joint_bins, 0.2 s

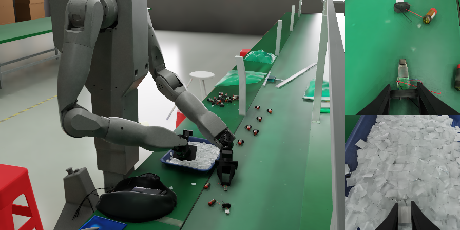R joints 2 -26 37 88 13 -3 55, 357 11 59, -4 77 -64, 100 5 0, 15. L joints 21 6 -38 -47 -6 -7 45, 557 -99 17, 16 -83 -54, -98 -20 1, 32. Torso joints -100. Base. Camera 811 -1599 876, -29 89 -34, 95 31 0

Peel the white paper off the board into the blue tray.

128 132 130 122 131 129 125 28 128 128 128 128 128 128 128 0 128 128 128 128
